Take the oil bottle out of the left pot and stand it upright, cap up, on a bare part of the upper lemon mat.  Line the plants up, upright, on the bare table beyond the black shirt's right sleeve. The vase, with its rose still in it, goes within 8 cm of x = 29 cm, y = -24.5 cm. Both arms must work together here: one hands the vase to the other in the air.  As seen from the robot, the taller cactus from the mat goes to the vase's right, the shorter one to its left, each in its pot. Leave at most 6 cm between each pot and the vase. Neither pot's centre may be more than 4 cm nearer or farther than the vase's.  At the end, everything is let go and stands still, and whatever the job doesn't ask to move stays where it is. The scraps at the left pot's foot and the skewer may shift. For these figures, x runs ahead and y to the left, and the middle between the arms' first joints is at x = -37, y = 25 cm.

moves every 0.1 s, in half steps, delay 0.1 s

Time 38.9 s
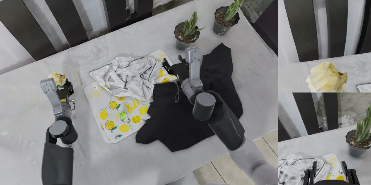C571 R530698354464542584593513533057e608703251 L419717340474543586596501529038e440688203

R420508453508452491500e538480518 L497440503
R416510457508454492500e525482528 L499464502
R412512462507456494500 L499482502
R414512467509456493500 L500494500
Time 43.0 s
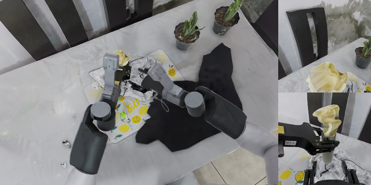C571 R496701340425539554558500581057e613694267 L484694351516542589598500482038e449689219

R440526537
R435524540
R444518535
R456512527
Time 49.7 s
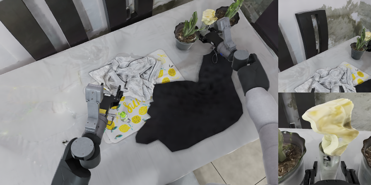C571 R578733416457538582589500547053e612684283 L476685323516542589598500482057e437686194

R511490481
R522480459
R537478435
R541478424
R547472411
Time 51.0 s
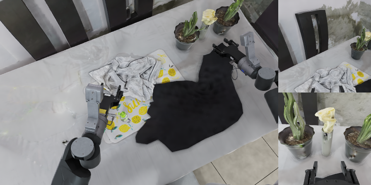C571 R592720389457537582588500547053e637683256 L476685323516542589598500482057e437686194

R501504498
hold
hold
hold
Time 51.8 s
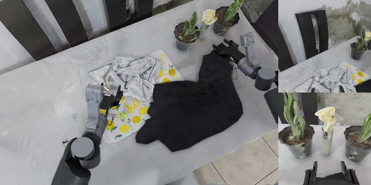C571 R592720389457537582589500547054e636684256 L476685323516542589598500482057e437686194

hold
hold
hold
hold
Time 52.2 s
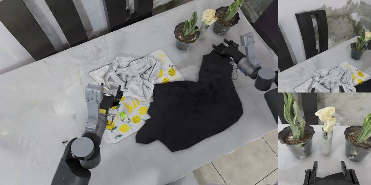C571 R592720389457538582589500547054e636684256 L476685323516542589598500482057e437686194

done
